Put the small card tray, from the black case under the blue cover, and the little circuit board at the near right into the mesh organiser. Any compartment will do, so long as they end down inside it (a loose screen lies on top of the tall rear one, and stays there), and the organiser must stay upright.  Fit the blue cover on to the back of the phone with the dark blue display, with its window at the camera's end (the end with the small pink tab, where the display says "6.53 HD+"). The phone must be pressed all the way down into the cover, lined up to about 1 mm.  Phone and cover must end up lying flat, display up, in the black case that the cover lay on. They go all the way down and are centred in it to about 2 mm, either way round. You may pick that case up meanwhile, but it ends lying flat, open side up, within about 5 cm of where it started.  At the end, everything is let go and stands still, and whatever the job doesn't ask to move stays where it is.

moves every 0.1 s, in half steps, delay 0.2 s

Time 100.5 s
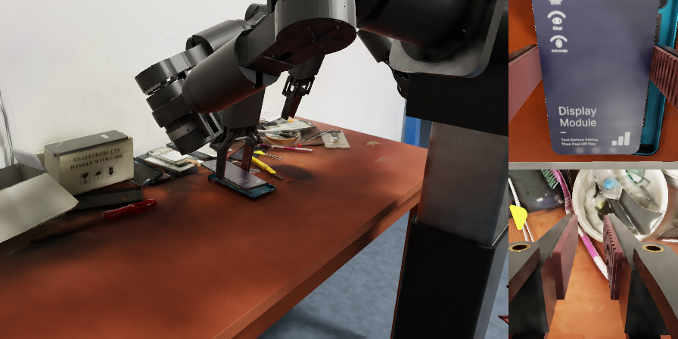C523 R522595565474594523566500575019e600567540 L486615502485599499569511572074e463544435

L508514503
L506510499
L506506499
L508504499
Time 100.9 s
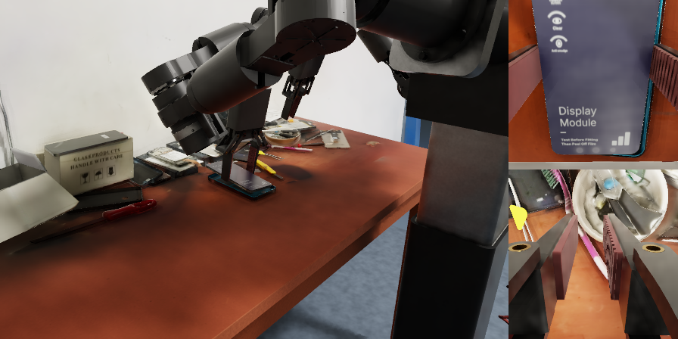C523 R522595565474594523566500575019e600567540 L489617503484599499569511571074e465544436

L512502499
L512500499
L512500499
L508502499502498496500
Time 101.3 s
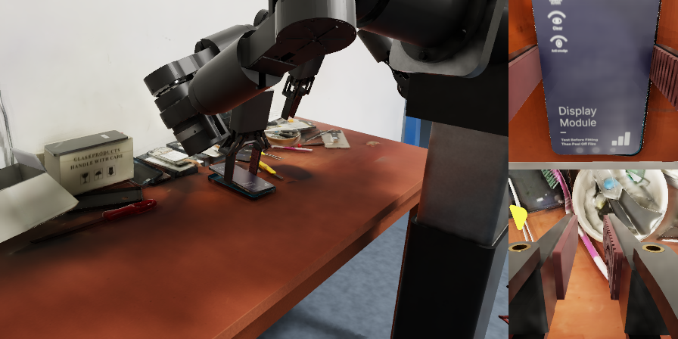C523 R522595565474594523566500575019e600567540 L491617503485599499569511572074e466545437

L504504500501498490500
L502506498501500488500
L502506498501500490500
L502506500501500490500
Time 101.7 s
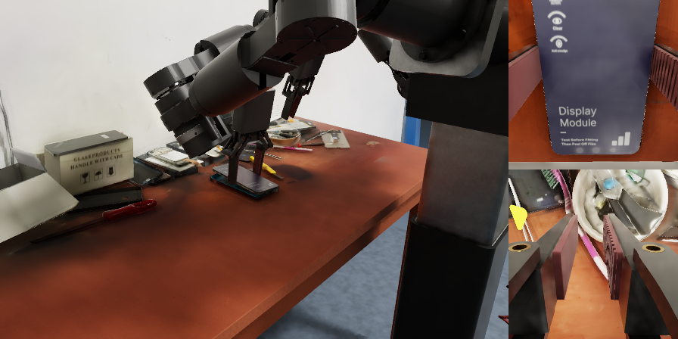C523 R522595565474594523566500575019e600567540 L493618503489599500569508572074e465546436

L502506500501500490500
L502506498501500490500
L502508500501500488500
L500504500499498494500
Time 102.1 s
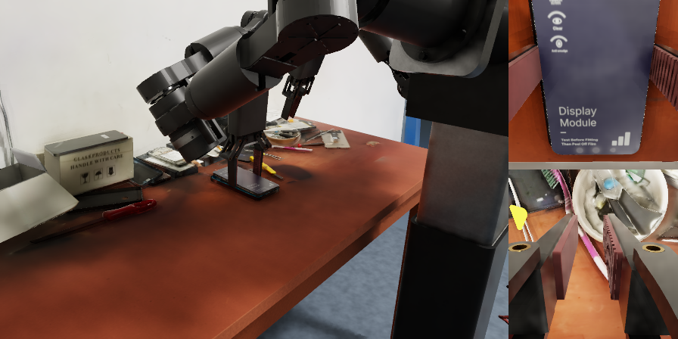C523 R522595565474594523566500575019e600567540 L494619503496600501570502572074e463547433

hold
L500500500500500500514
L500502500500502500512
L500502498500500500510
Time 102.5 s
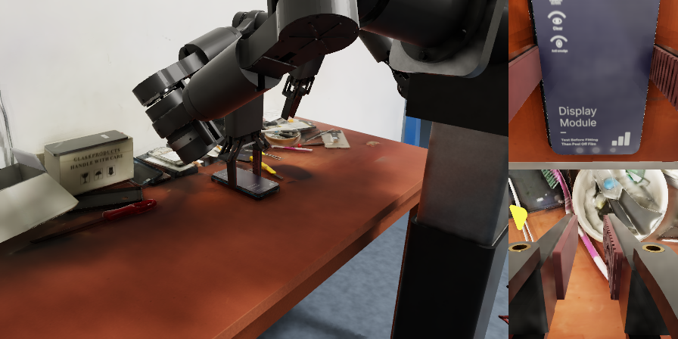C523 R522595565474594523566500575019e600567540 L494619503500600501569499572074e462547431

hold
hold
hold
hold
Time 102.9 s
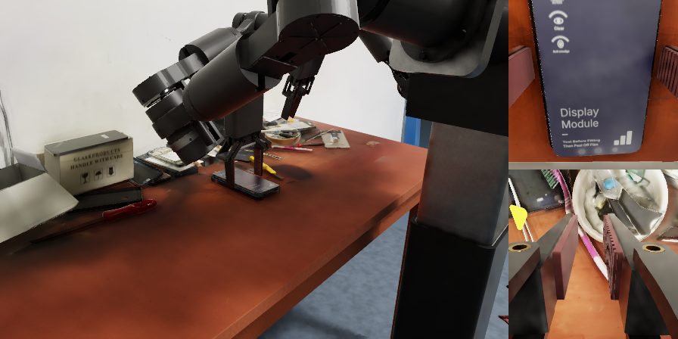C523 R522595565474594523566500575019e600567540 L493620503500600501570499572084e462547431

L498488502
L496476502
L496470502
L498478502
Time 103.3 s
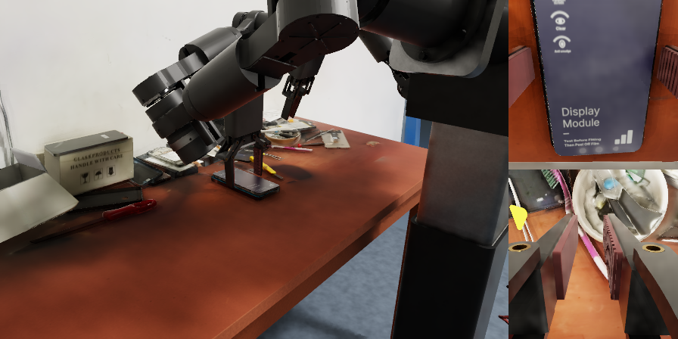C523 R522595565474594523566500575019e600567540 L493619503500600501570499572084e462547431

L498490502
hold
hold
hold
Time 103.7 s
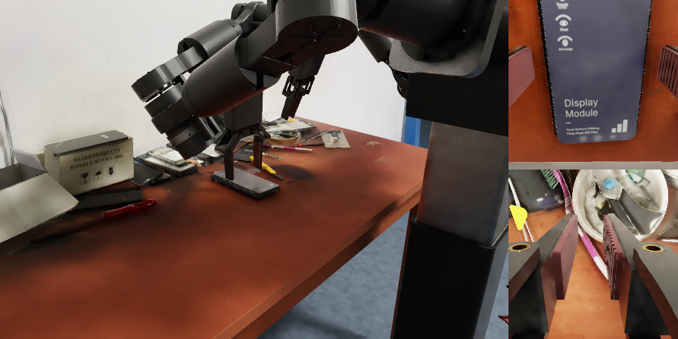C523 R522595565474594523566500575019e600567540 L493615503500600501570499572084e462546432

hold
hold
hold
hold
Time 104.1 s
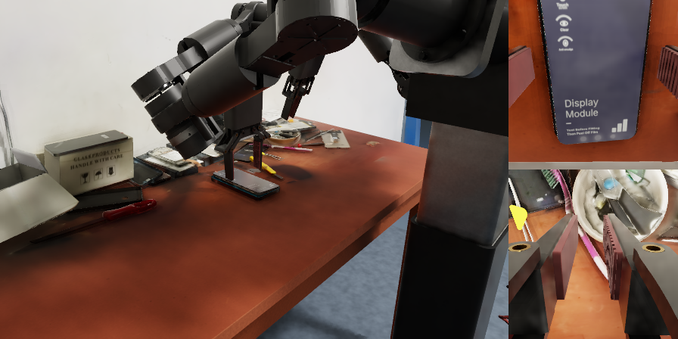C523 R522595565474594523566500575019e600567540 L493615503500600501570499572084e462546432

hold
hold
hold
hold
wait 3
